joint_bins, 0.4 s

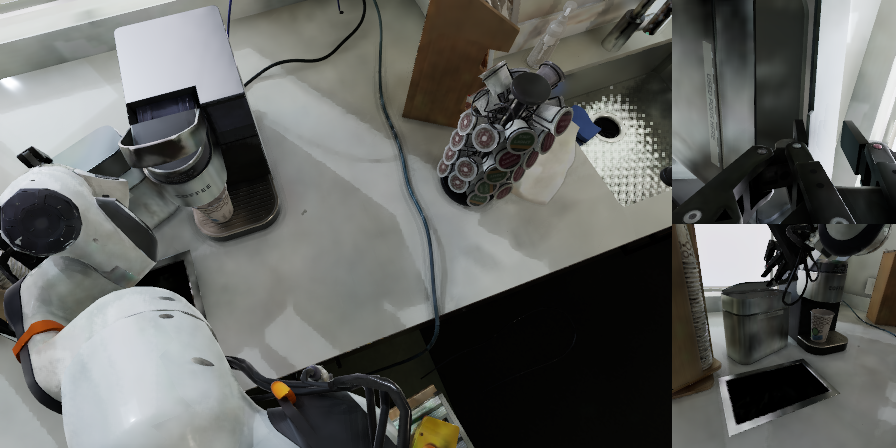R joints 10 13 6 -114 -6 174 94, 732 226 265, 70 22 -68, 66 18 73, 32. Camera 226 -51 860, 32 -17 -93, -47 -88 0

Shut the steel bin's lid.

130 117 125 108 124 138 133 92
